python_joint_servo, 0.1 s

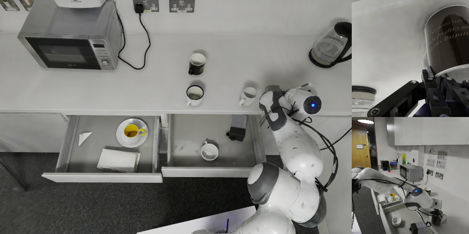R joints -59 40 21 -90 12 165 -31, 639 -554 92, 60 -24 -76, 42 91 5, 8. Camera 134 113 1073, 44 -10 -89, -21 -98 0
arm.servo_j([-1.030, 0.698, 0.365, -1.566, 0.202, 2.876, -0.539])
arm.gripper.move(0.008)

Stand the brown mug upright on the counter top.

arm.servo_j([-1.023, 0.709, 0.357, -1.555, 0.199, 2.882, -0.532])
arm.gripper.move(0.004)
